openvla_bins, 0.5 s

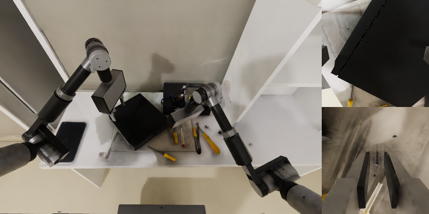R 91 85 779, -13 42 90, 88 -38 30, 12. L -184 16 665, 2 64 77, 26 -75 61, 80. Base. Camera 684, 0 -63 -78

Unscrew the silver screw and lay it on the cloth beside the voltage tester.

133 122 111 126 130 127 97 128 128 128 128 128 128 253 128 128 128
